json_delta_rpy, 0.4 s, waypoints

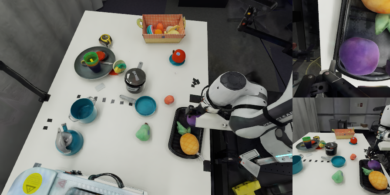R 354 -54 71, 2 0 -100, 100 5 2, 85. Camera 563 245 832, 7 -43 -90, -99 -16 0

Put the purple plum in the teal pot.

{"arm": {"position": {"x": 0.9, "y": 0.9, "z": -33.5}, "rotation": {"roll": 0.4, "pitch": 1.1, "yaw": -0.9}}}
